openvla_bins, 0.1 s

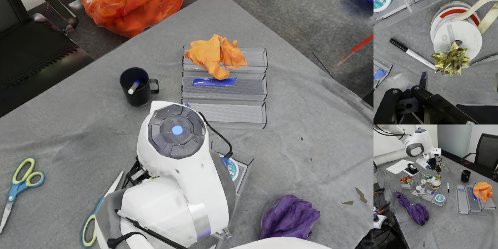R -70 91 675, -17 24 96, -78 56 -28, 87. Camera 804, 0 -45 -89

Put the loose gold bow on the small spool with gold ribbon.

129 125 120 128 128 127 255
